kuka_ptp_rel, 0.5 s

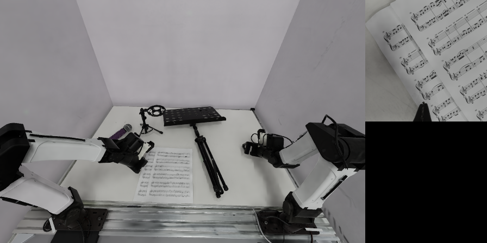R joints -2 98 23 38 -6 8, 369 -393 26, 79 8 -61, 4 98 17, 94. L joints -44 81 36 -19 -3 -6, 225 198 47, 35 -25 -90, -60 -80 -1, 0. Camera -169 14 676, 76 -1 -66, 1 -100 2

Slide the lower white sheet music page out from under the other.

L: PTP_REL {A1 -0.48, A2 0.67, A3 0.82, A4 -0.94, A5 0.19, A6 -0.24}
